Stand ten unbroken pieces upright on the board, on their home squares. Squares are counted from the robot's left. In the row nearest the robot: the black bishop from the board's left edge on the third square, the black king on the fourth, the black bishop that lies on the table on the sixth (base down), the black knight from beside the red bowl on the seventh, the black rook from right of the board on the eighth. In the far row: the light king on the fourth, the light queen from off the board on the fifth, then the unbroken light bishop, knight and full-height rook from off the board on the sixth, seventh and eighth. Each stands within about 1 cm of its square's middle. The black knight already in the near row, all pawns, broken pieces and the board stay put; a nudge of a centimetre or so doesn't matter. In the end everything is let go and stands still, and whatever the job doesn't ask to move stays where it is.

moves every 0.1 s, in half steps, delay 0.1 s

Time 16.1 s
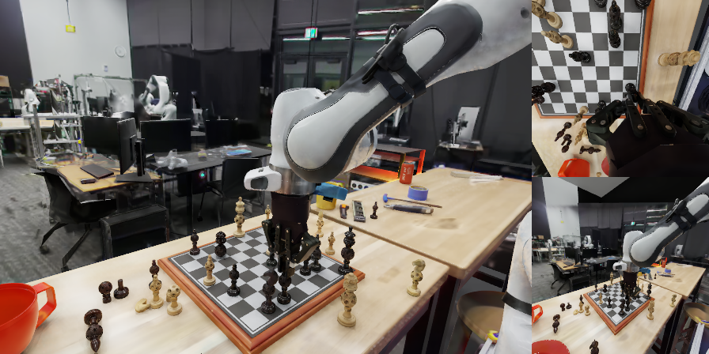C515 R512586378500600501566500425015e596462318

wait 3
R503502498
R503504498
R503502498500502500514
R502502499500502500512
R502502499500502500512
R502502499500502500505
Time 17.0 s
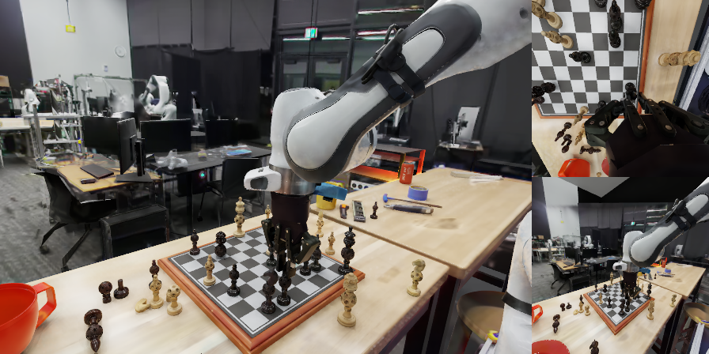C515 R512586378501600500566500425024e596462318

hold
hold
hold
hold
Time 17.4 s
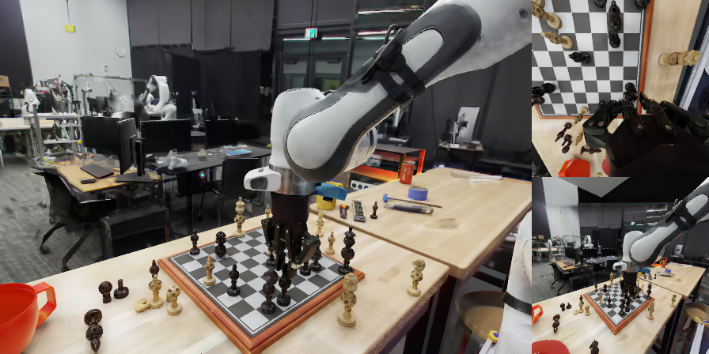C515 R512586378501600500565500424027e596462318

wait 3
R511476505
R518450512
R535436525500500500525
R550426536501498502525
R566432545501498502523
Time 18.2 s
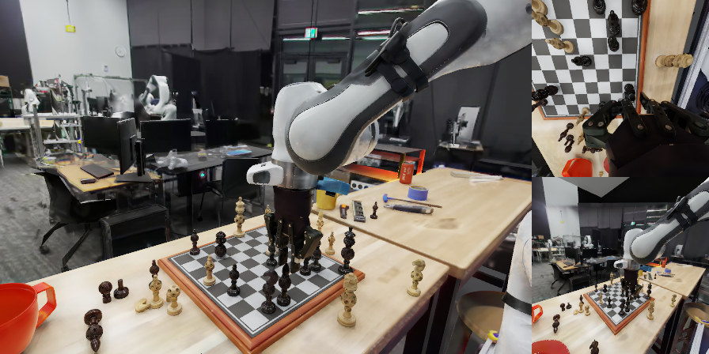C515 R514582380501600500564499423033e599462317

R575442549501496502514
R581452550500496500506
R581458550
R581462550
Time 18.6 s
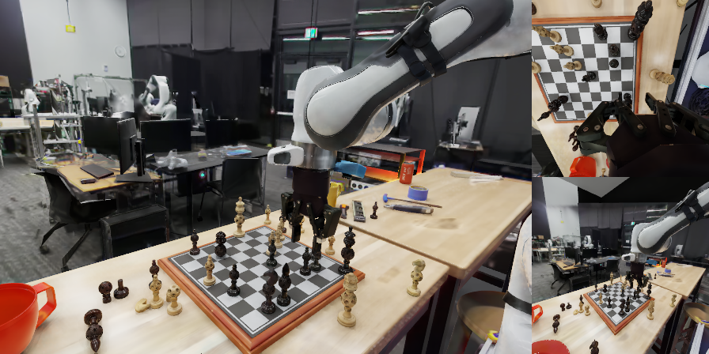C515 R524575387501600500563500423051e605463313

R578464549
R578464549
R576462550
R576462550
